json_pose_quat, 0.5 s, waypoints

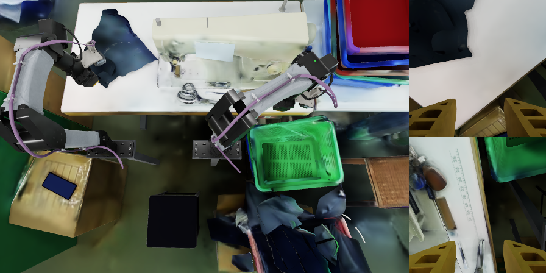R 159 -450 172, 10 1 -100, -98 17 -9, 34. L 261 261 164, 16 -1 -99, -73 -68 -11, 37. Camera -122 -199 873, 20 2 -98, 1 -100 -2
{"right": {"position": [0.159, -0.450, 0.172], "rotation": [0.039, -0.642, 0.765, -0.029], "gripper": 0.034}, "left": {"position": [0.261, 0.261, 0.164], "rotation": [0.028, -0.913, 0.401, -0.075], "gripper": 0.037}}

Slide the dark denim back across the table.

{"left": {"position": [0.230, 0.268, 0.201], "rotation": [0.027, -0.911, 0.405, -0.071]}}
